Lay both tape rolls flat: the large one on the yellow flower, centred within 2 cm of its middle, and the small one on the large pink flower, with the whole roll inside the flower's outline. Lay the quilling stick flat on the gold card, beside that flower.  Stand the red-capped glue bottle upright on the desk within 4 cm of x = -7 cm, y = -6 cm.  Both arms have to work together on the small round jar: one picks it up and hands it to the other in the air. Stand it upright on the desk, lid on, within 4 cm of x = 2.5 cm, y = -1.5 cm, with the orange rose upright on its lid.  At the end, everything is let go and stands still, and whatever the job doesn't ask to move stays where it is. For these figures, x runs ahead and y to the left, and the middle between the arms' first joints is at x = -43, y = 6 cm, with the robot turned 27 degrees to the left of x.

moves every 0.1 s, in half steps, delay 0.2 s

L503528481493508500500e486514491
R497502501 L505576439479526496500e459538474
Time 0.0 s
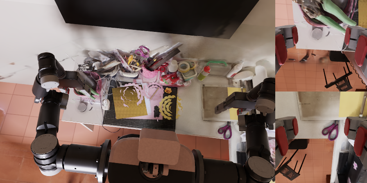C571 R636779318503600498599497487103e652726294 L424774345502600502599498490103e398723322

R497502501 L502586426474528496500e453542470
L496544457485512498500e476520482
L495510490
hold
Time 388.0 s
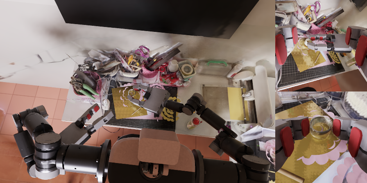C571 R500815359430557543550497586060e623760283 L463766319564524573571445456106e373735298

R500498500500500500515
R500492500500500500513
R500488500500500500508
R500478500
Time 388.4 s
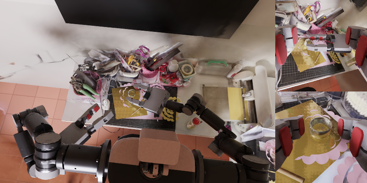C571 R500814359430557543550497586083e622760283 L463766319564524573571445456106e373735298

R500474500
R499482502
R500482500
R500476500
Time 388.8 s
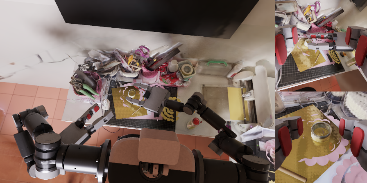C571 R500810358430557543550497587086e622759284 L463766319564524573571445456106e373735298

R499482502
R499482502
R500476500
R500482500
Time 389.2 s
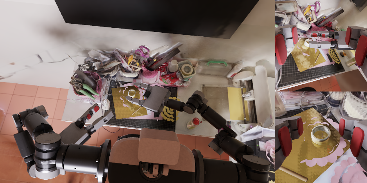C571 R500806358430557543550497587084e622758285 L463766319564524573571445456106e373735298

R500494500
hold
hold
hold
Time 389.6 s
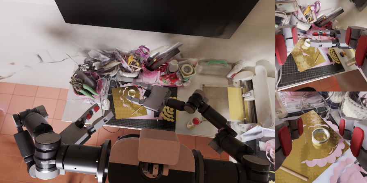C571 R500804358430557543550497587085e623758285 L463766319564524573571445456106e373735298

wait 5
R503494502498502503500e503506492
R514474504494508513500e508516479
R530448509491514522500e516528463
R553430517487518527500e519536448
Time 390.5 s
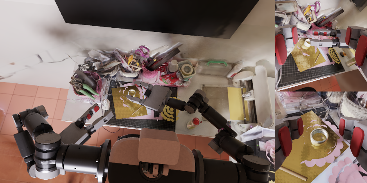C571 R501801359428555544552500585085e623760282 L463766319564524573571445456106e373735298

R579418524487522532500e522540436
R606416527490526531500e525540423
R630422523493526529500e525536416
R640430515499526523500e524530413
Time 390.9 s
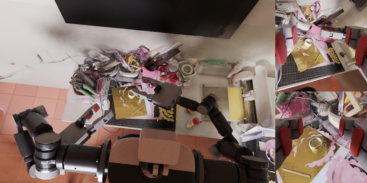C571 R517784364425542551563521575085e628767270 L463766319564524573571445456106e373735298

R636444506502524515500e521522418
R617456494504520509500e515514431
R591468491504516505500e511510445
R555484492503508502500e506504468
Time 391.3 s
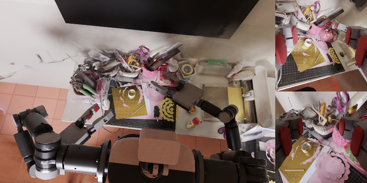C571 R544770365430531564571529564085e632772255 L463766319564524573571445456106e373735298

R521494497e503502488
hold
hold
hold
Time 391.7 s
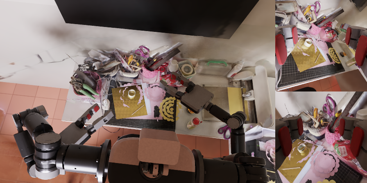C571 R551768364432530567573529562085e632773249 L463766319564524573571445456106e373735298

hold
R552510545505516492500e496500500
R676534633518546471500e486502491
R776546665526564455500e481504485
R738538610519552462500e485502486
R606516539506522483500e493502493
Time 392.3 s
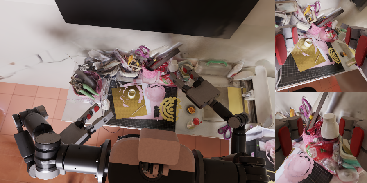C571 R584773386460531586591506541085e631773248 L463766319564524573571445456106e373735298

R520506506
hold
hold
hold
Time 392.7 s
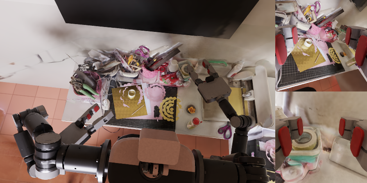C571 R598776391471531590595498531084e630774247 L463766319564524573571445456106e373735298

hold
hold
hold
hold
